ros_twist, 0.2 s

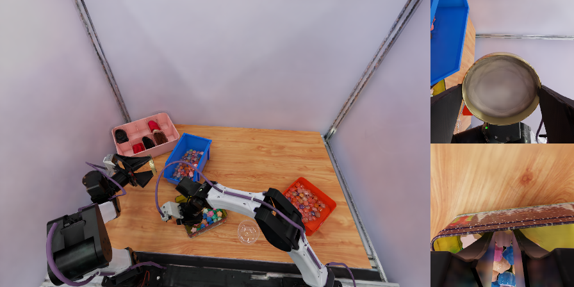R 198 144 21, -21 47 -86, 92 38 -1, 21. L 332 301 213, 85 -53 -1, 2 1 100, 85. Camera -92 31 849, 66 3 -75, 7 -100 2

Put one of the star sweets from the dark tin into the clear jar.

right_twist: {linear: {x: -0.012, y: -0.029, z: 0.154}, angular: {x: -0.10, y: 0.06, z: -0.09}}
right_gripper: {position: 0.000}
left_twist: {linear: {x: 0.000, y: 0.000, z: 0.000}, angular: {x: 0.00, y: 0.00, z: 0.00}}
left_gripper: {position: 0.072}
